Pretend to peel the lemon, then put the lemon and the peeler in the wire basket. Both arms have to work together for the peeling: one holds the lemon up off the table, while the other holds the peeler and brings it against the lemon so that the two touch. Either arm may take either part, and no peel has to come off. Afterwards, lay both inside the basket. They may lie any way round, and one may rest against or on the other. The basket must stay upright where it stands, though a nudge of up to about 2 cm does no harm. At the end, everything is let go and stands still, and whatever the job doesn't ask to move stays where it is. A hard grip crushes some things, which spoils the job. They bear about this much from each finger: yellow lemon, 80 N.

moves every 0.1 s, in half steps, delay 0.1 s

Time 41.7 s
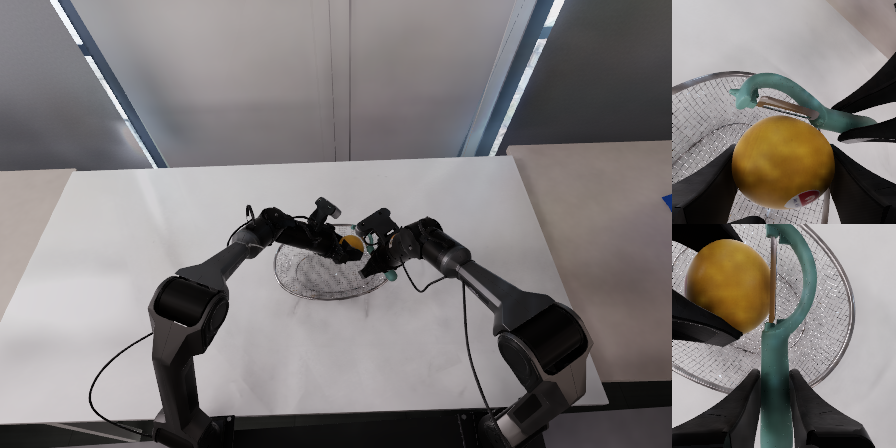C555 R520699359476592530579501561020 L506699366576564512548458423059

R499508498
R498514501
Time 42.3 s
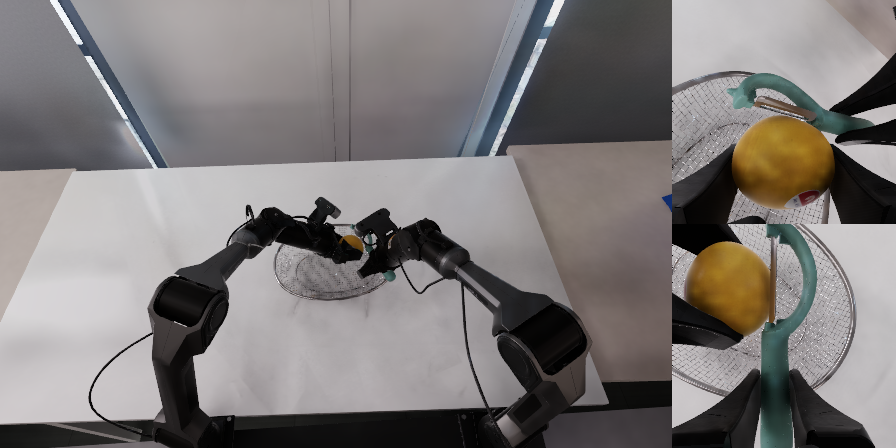C555 R519699359475592531580501560020 L506699367576564512548458423059

R499526498
R500522496
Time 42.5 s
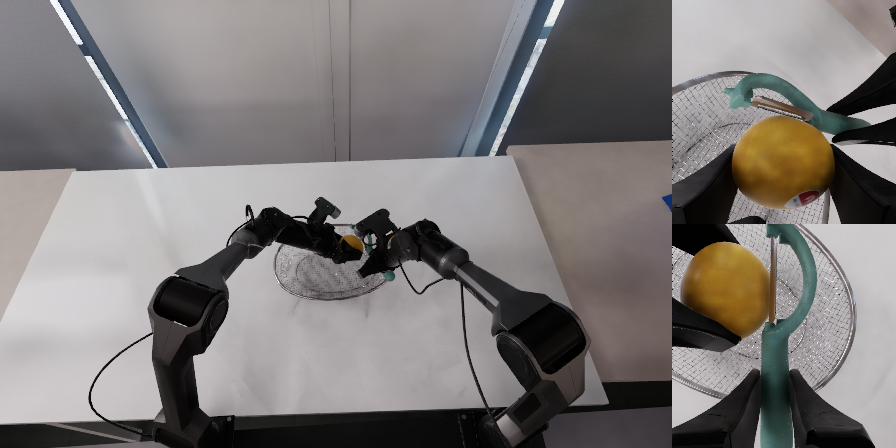C555 R519700360475591532580501560020 L506699367576564512548458423059

R500518496
R502516495
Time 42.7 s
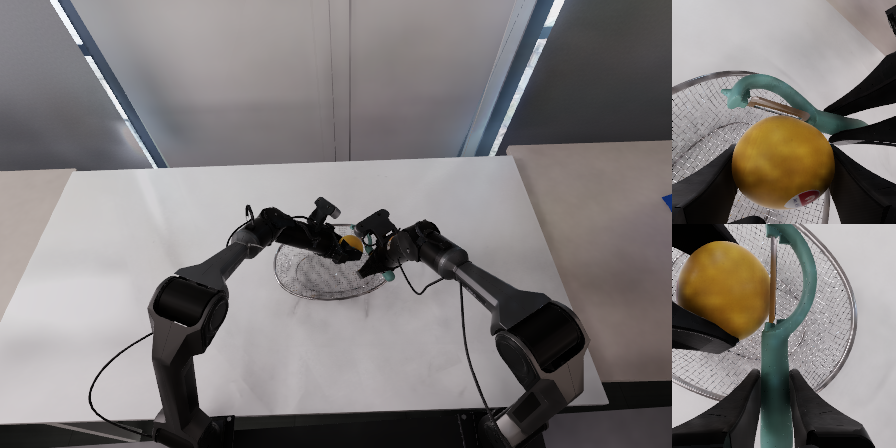C555 R519700360475591532580501560020 L506699367576564512548458423059

R502516495
R501516493
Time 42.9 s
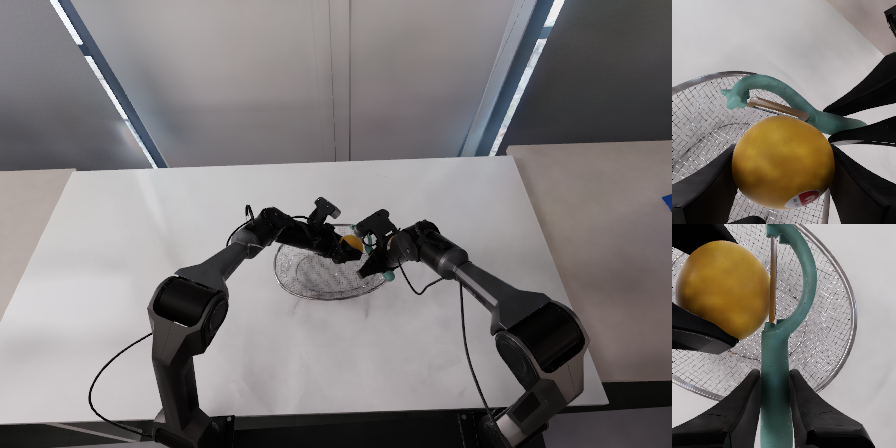C555 R519700360475591532580501560020 L506699367576564512548458423059

R502514495
R500512496
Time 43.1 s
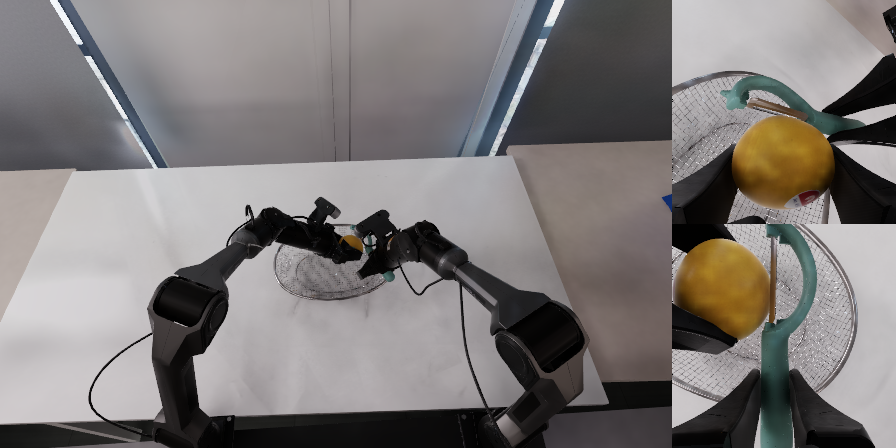C555 R519701360475591532580501560020 L506699366576564512548458423059

R500508496
R500504496
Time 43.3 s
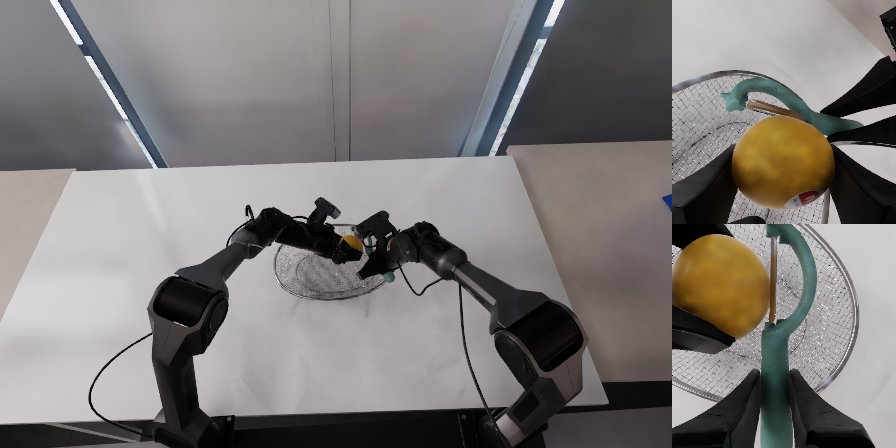C555 R519702360476592532580501560020 L506699366576564512548458423059

R500502496
hold
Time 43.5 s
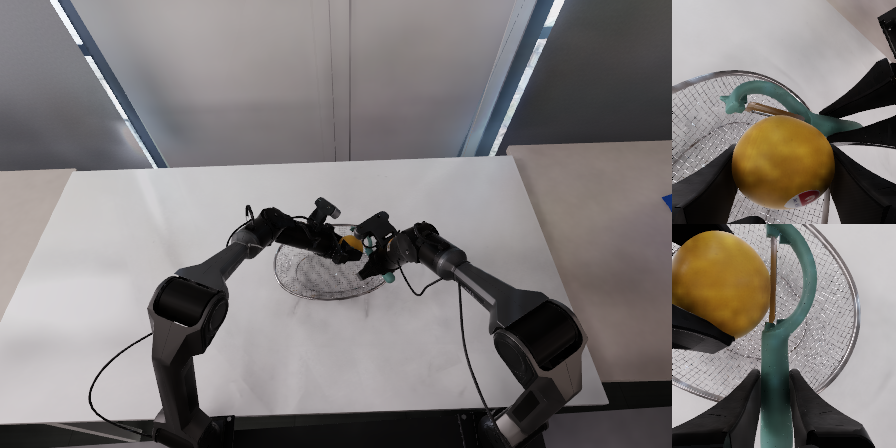C555 R519702359476592531580501560020 L506699366576564512548458423059

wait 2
R501500502499496498490 L487500493505504504490
R506500506497490495490 L474500485507508510490
R506500515496482493490 L448506478513514516490
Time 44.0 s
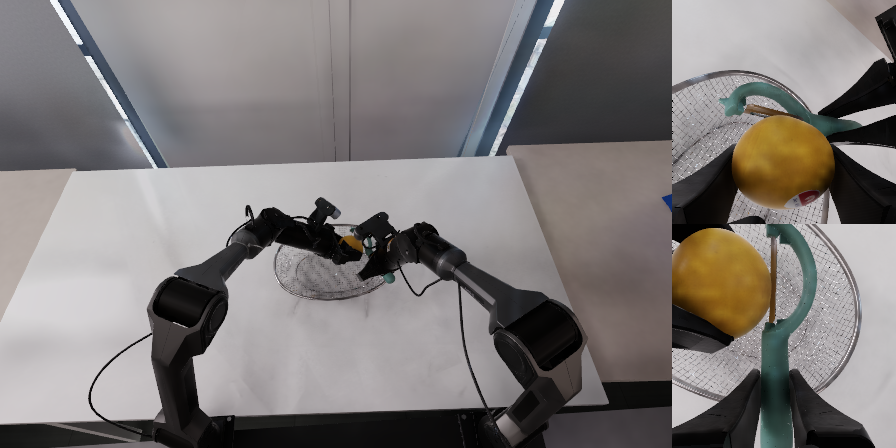C555 R519703359476592531579500562020 L506698366576564512547459422059

R506496524495476491490 L426514476514518522490
R497490533497476495490 L409532483512520527490
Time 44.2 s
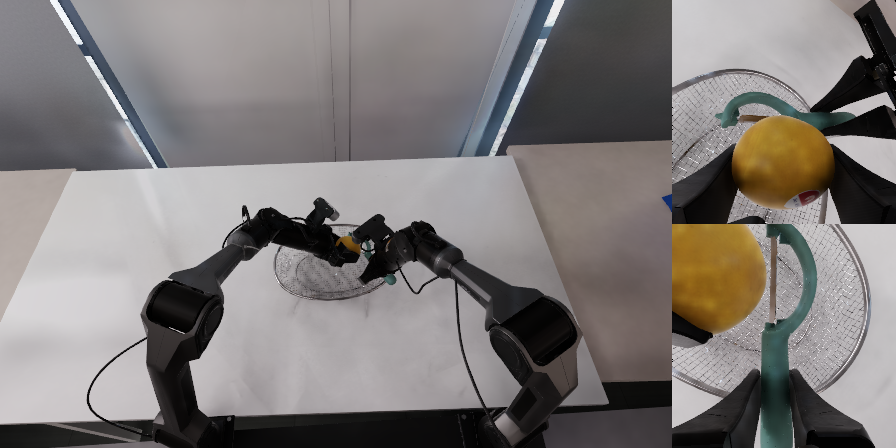C555 R519705359477594526573499568020 L503697364574566513545465418059

R492486540497478495490 L402544491511520528490
R489488542498480496490 L402550495510522527490
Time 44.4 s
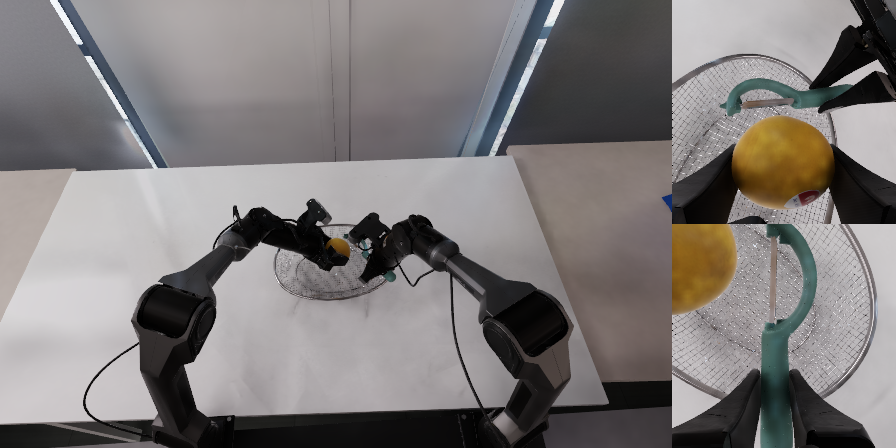C555 R518705360478595523567498574020 L496698363570570512543472414059

R478492544498478496490 L416566495506522524490
R469494544498476496490 L429582495505522522490
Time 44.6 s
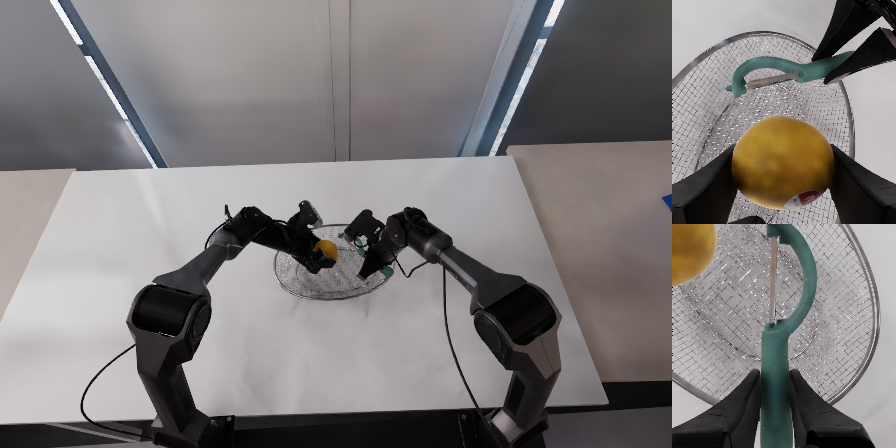C555 R516705363478596520560498580020 L489701364566574511539479411059

R470496541498480496490 L444588493501518520490
R462510536496476497490 L457598491499516519490
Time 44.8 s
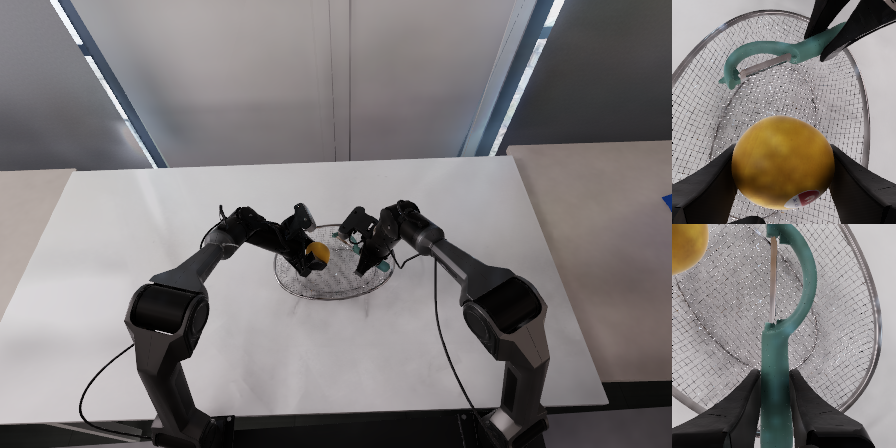C555 R513706366478596517554497584020 L485704364563577510534484408059

R457526534495470496490 L464600492498514517490
R462542527494468497490 L473588492499510514490
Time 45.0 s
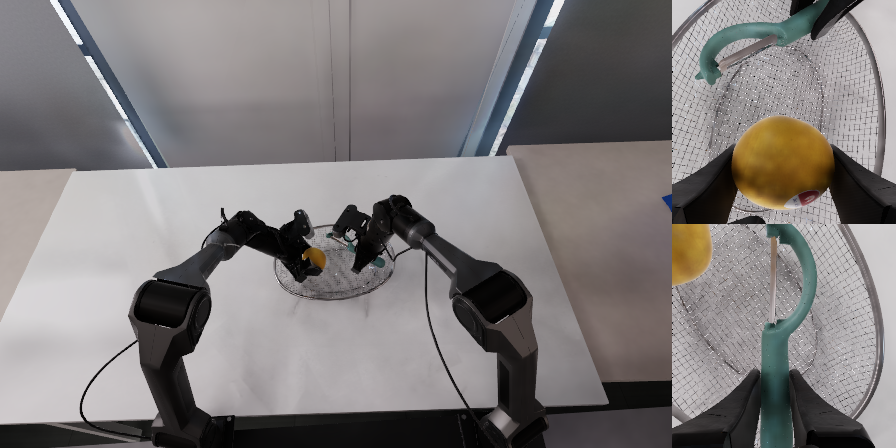C555 R510709368479597514546498589020 L483710364561579508531486406059

R475546520494474497490 L477572492497506511490
R486536516495480498490 L482556492496504509490
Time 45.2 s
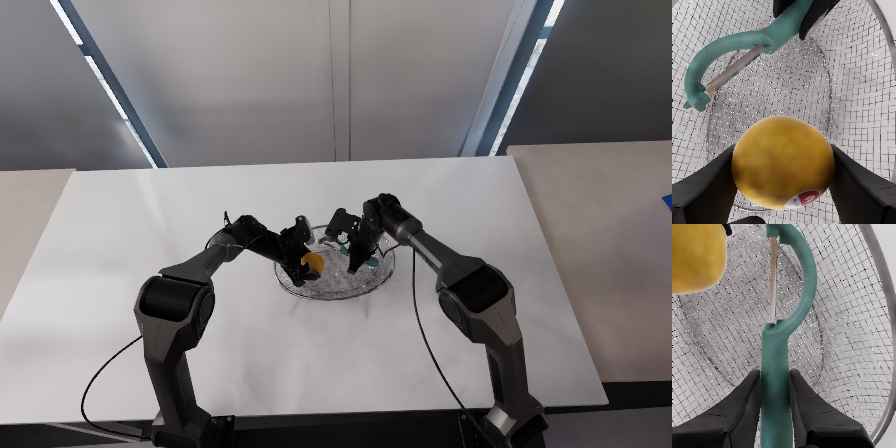C555 R507714369480598509536499593020 L481716364559581507528488405059

R492526515497488499490 L486540491495502507490
R497518515498492501490 L488532490494500506490
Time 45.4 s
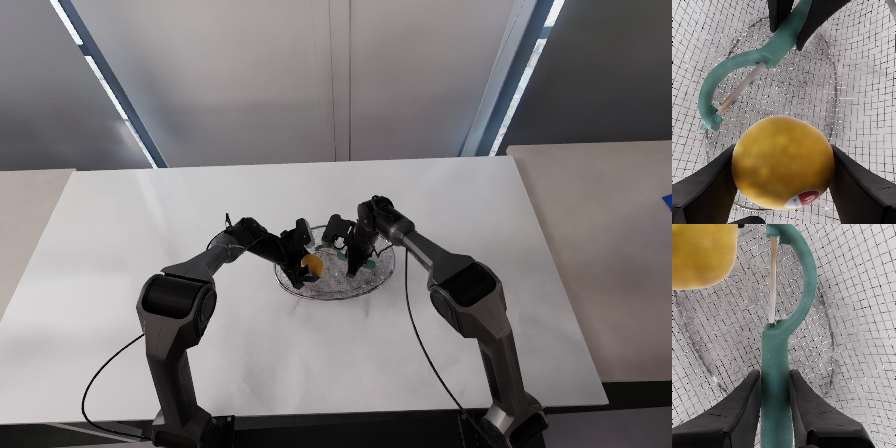C555 R505719369481598505529501596020 L481718364558581507527489404059

R499512514499494503490 L487528489493500504490
R499508514 L487528489493500504490
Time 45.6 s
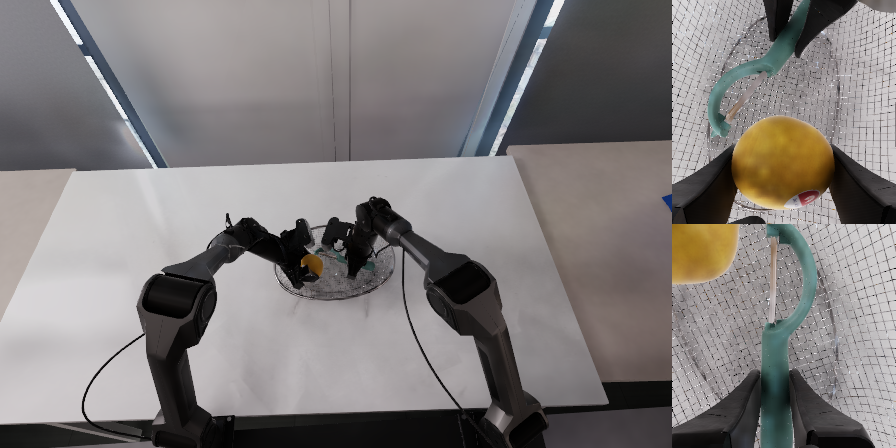C555 R505722370482598503526502597020 L481718364558581508527490404059

R499502514500498504490 L487528489491500505490
R499500514 L487528489491500505490
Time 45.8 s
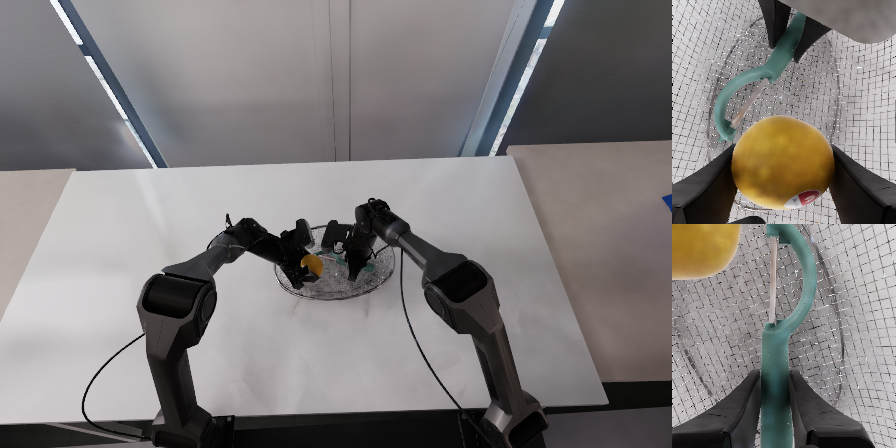C555 R505724369482598501523503597020 L481718364557582507527490404059

R499500514502500504490 L490524490493500504490
R501500515502500504490 L494516492
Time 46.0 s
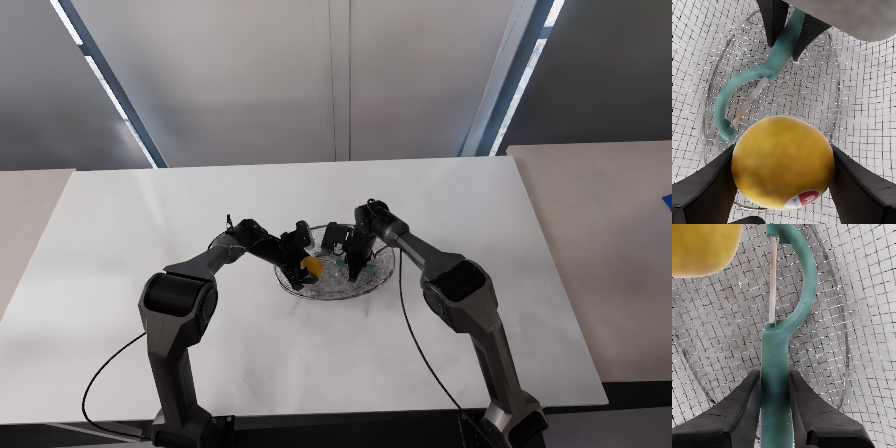C555 R505725369482598500521503598020 L480720363557582506527488404059

R501498515 L496506497
R502494517
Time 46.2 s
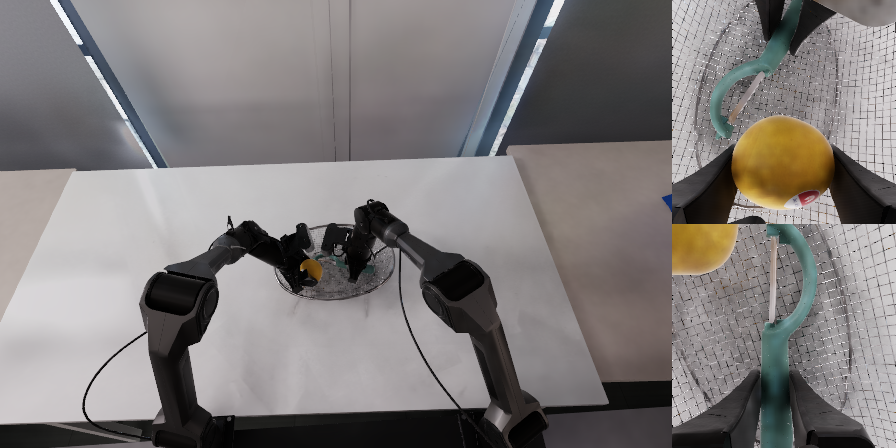C555 R505726369482598500520503598020 L480721362556583505527487404059

R501494515500506504490
R501494515500506504490
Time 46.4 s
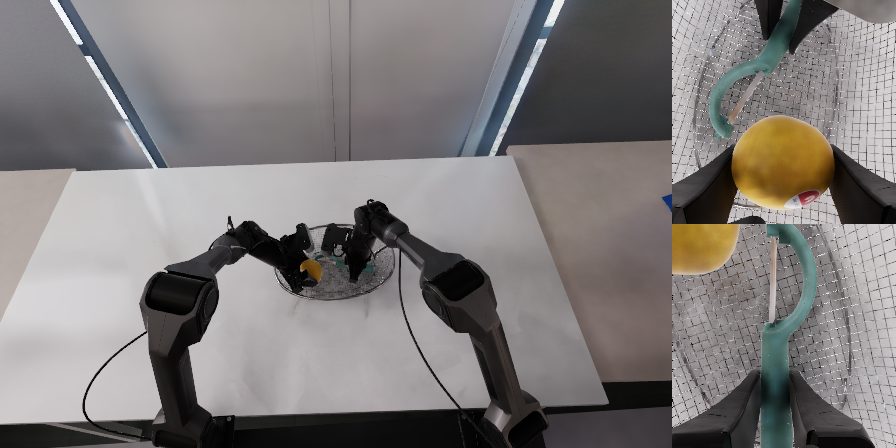C555 R505726369482598500519503598020 L480722362556583504527487404059

R503494514502506504490
R505494513502506504490
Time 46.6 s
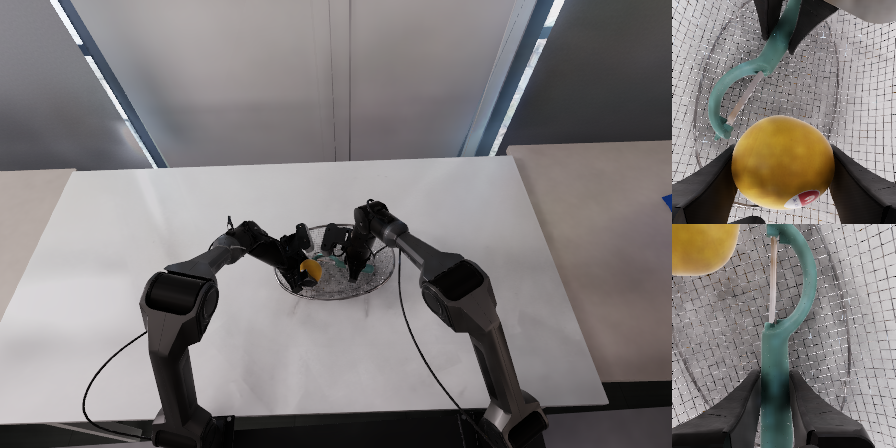C555 R504726369482598500519503598020 L480722362556583504527487405059

R505494513500506504490
R505494513501506502490
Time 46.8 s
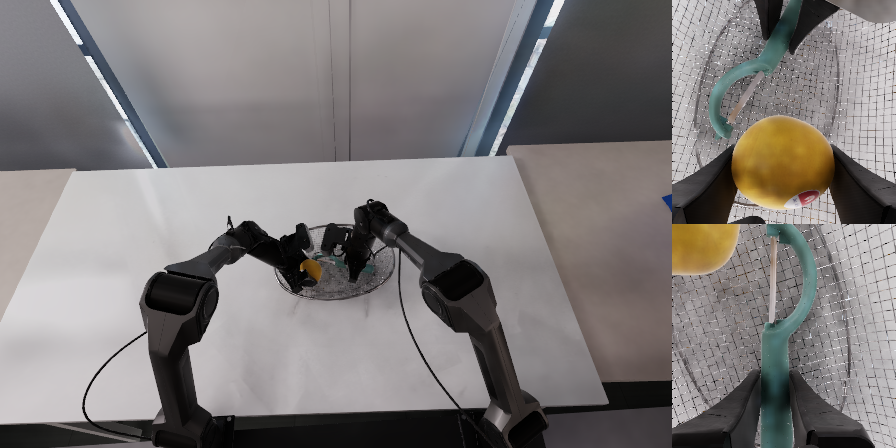C555 R504726369482598500519503598020 L479722362556583504527487405059

R504494512501506502490
R504496507
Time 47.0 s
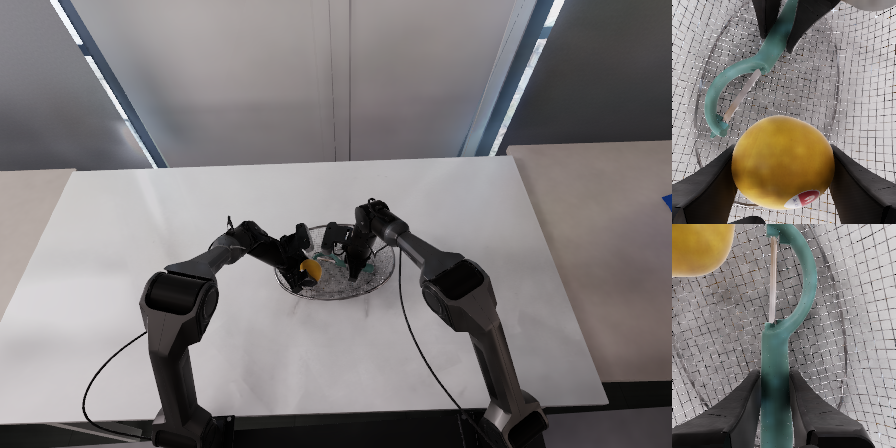C555 R504726370481598500520504598020 L479722362556583504527487405059

R503496505
R502496504
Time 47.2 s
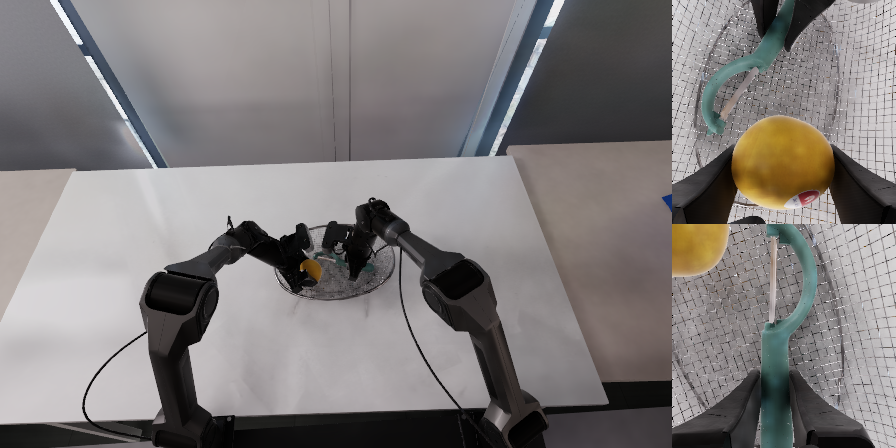C555 R505726370481598500520504598020 L479722362556583504527487405059

R501496502
hold
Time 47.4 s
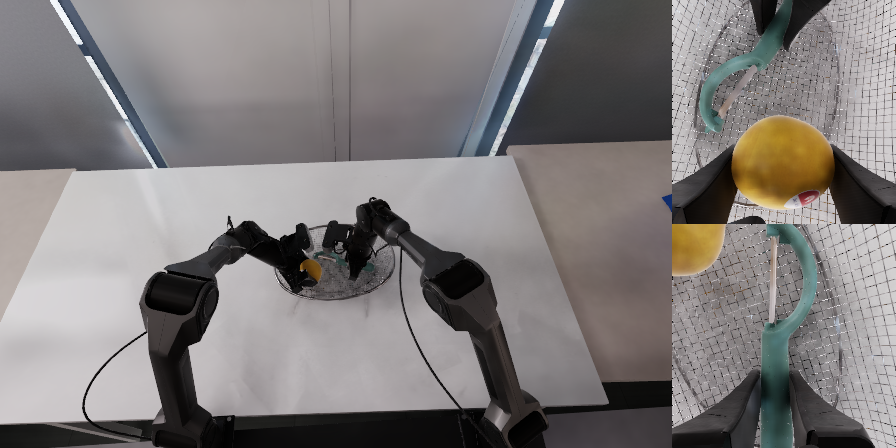C555 R505726371481598501521504598020 L479722362556583504527487405059

hold
R500498500500500500518 L500500500500500500521
